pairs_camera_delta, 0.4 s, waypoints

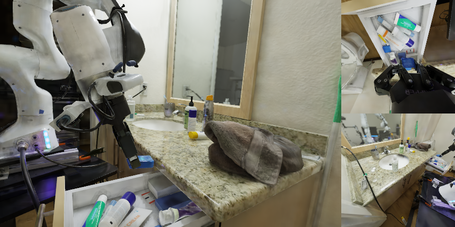R -93 115 422, 28 91 30, -38 -18 91, 42. Camera 208, 6 -99 -14

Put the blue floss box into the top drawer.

position x=+16 y=+73 z=+13 rotation rx=+1.8 ry=+4.2 rz=+1.3 grip=-40
